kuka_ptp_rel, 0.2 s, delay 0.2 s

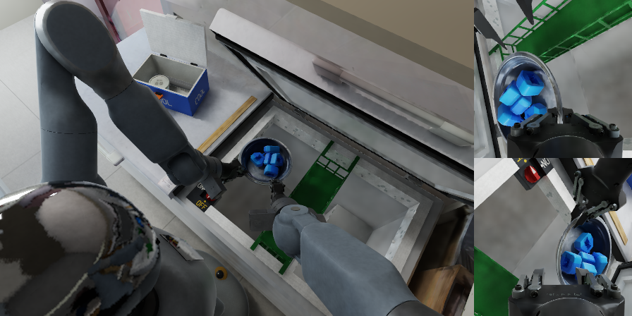R joints -94 -63 56 132 41 -13 0, 414 -29 132, 46 42 -78, 54 57 62, 47. L joints 102 71 -51 -136 -70 25 -25, 428 87 73, 60 -22 -77, -72 26 -64, 9. Camera 117 -136 883, 36 31 -88, 65 -76 0

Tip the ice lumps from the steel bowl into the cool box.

R: GRIP(55.8)
L: PTP_REL {A1 -0.53, A2 -0.32, A3 0.44, A4 -0.02, A5 0.28, A6 -0.20, A7 0.28}
L: GRIP(0.0)
